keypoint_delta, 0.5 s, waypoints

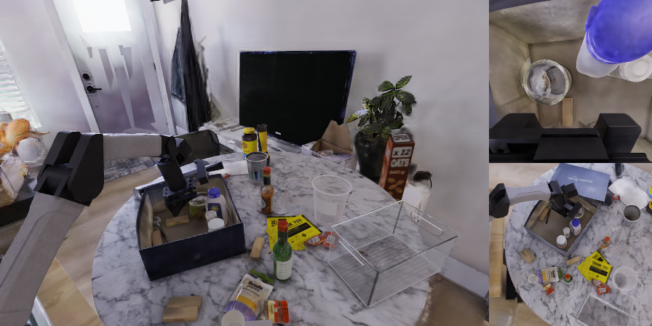R -263 489 638, 15 98 12, 24 8 -97, 36. Camera 554, -3 45 89, 100 6 0

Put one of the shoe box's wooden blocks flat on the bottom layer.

R483545502513494514516497501
